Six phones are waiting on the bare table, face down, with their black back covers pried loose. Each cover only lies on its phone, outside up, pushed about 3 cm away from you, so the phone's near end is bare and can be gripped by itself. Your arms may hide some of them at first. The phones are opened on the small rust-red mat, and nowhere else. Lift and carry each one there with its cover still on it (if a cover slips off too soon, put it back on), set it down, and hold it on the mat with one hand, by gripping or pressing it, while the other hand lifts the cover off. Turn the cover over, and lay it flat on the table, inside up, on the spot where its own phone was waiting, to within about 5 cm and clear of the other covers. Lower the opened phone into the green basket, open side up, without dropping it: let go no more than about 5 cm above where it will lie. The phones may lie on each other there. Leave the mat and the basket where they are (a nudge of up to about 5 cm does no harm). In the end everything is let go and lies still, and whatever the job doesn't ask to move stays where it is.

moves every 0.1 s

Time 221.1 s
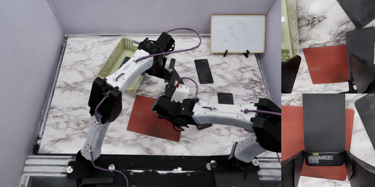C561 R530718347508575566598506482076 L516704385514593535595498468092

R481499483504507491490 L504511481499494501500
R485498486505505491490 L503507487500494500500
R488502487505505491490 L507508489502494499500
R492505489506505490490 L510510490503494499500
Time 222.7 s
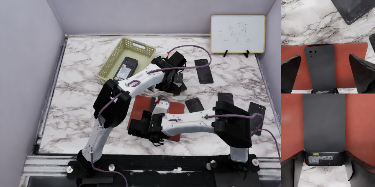C561 R511729335511575565597506477076 L526718375512593534597497474092

R510504505506501491490 L496514498500496502500
R510503505505501491490 L494514498499496502500
R511502505505500492490 L493513498499496502500
R511501505505500491490 L493513498499497503500
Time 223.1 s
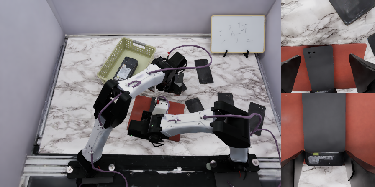C561 R510729335511575565597506477076 L527718375512593534597497474092

R511500505505500491490 L493513497499497503500
R512500505505500491490 L493513497499497503500
R512500504505500491490 L494512497499497502500
R511498503504500492490 L496508499
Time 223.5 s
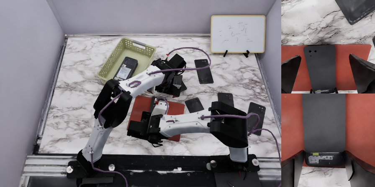C561 R511731336513573567597503477076 L525721374510594534597498476092

R509496502503500494490 L499504501
R506495502502500497490
R503495501
R501497500
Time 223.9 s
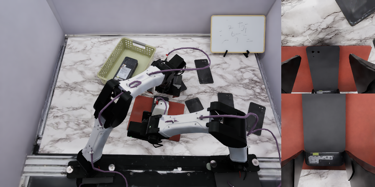C561 R513730337517571568597499477076 L525721374510593534597498477092

R500498500
R499498500
R499498500
R499498500
R499498500
R499498500
R499498500
R499498500
R499498500
R499498500
R500501500 L498504498
R500504500501500500490 L496509498
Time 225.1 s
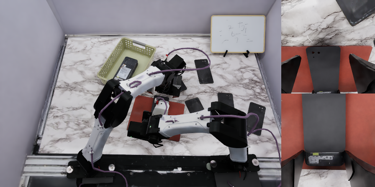C561 R513730337517571568597500477076 L525723374509594534597499477092

R501507500 L496515498500499500500
R501509500 L499514500
R502510500 L502511503
R504511500 L504507505502499498500
